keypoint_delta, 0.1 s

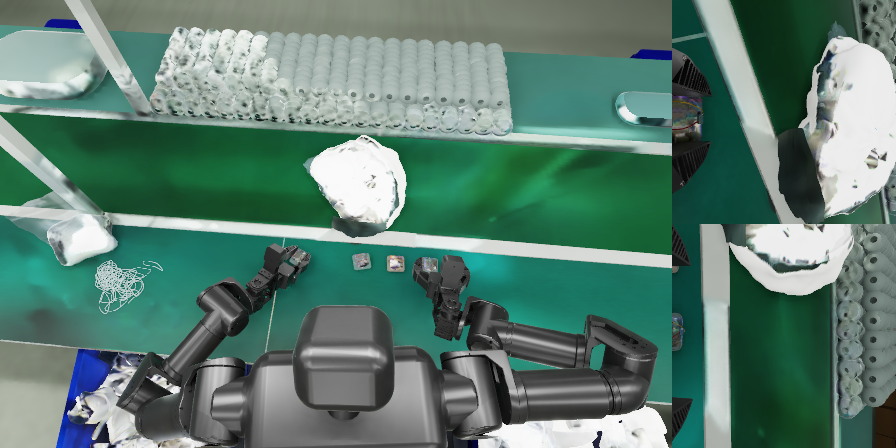R 274 1066 428, 10 53 84, 99 0 -11, 94. L -123 1169 490, 45 53 72, 85 0 -53, 38. Camera 1196, -1 89 45, 100 1 0

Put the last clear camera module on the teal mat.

R500500500500500500500500500 L500494500516500490483500511
